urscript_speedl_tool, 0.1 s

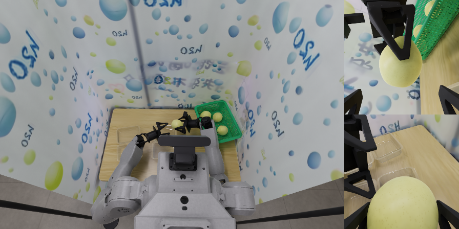R 34 1156 634, -89 43 18, 27 15 95, 77. L -38 1155 599, 88 9 48, 9 94 -34, 89. Camera 1343, 0 85 53, 100 1 0

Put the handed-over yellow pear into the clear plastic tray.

speedl(in_tool([0.000, 0.000, 0.000, 0.00, 0.00, 0.00]), a=5) # right
rq_move(53) # right
speedl(in_tool([0.002, 0.017, 0.128, 0.00, 0.00, 0.00]), a=5) # left
rq_move(0) # left
